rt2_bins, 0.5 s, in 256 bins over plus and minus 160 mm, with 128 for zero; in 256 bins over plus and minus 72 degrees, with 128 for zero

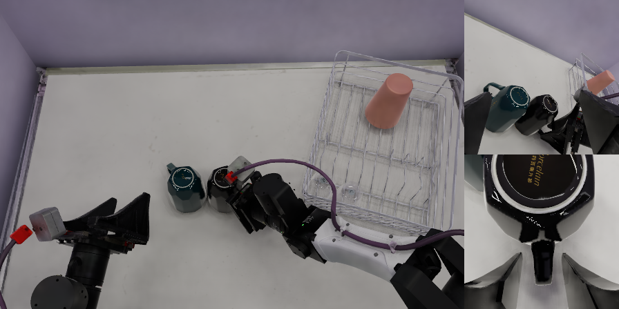R 341 25 45, 55 54 -64, 71 -71 0, 41. L 281 237 256, 99 -16 5, -15 -77 62, 88. Camera 34 55 929, 44 -1 -90, -3 -100 -1

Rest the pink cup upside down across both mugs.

0 118 117 191 125 131 128 135 128 128 128 128 128 128 0
